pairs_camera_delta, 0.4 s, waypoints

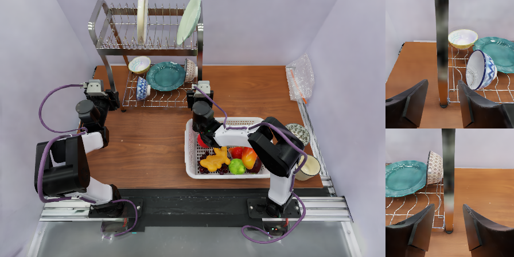R 30 -148 856, 1 -86 51, 100 -1 -3, 46. L -350 -151 860, 0 -86 52, 100 -1 -2, 47. Camera 857, 0 -49 -87

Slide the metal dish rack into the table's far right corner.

R: position x=+1 y=+2 z=+7 rotation rx=-0.8 ry=+0.6 rz=-0.5 grip=+1 | L: position x=+0 y=+0 z=+0 rotation rx=-0.1 ry=+0.0 rz=+0.0 grip=+1
